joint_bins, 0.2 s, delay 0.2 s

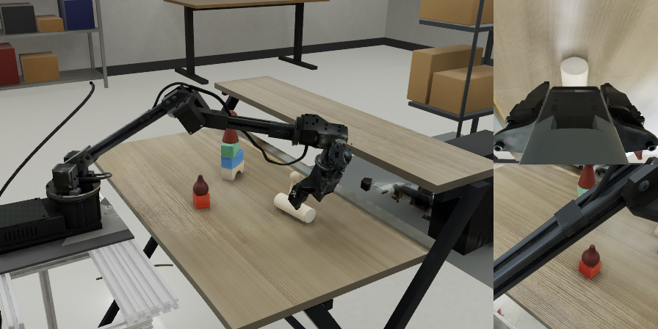R joints -33 54 -48 19 101 46, 389 -201 52, -6 42 -91, -99 -14 0, 50. Camera -170 -907 498, 47 79 -39, 86 -51 1

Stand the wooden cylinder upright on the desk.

128 128 128 128 128 128 255
